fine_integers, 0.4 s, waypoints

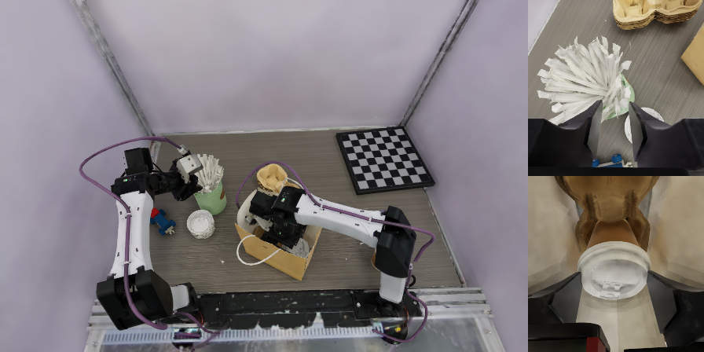R 156 -23 117, 0 2 -100, 87 -50 0, 77. L 322 264 241, 52 -67 -53, -85 -49 -21, 33. Camera -138 49 940, 56 1 -83, -2 -100 -3
15577,-2307,11732,-27061,-15725,-186,7748,32246,26354,24146,20856,-13795,13139,3310

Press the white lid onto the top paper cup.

14753,-3571,11890,-27353,-15893,747,7418,32256,26344,24126,20831,-13801,13143,3312
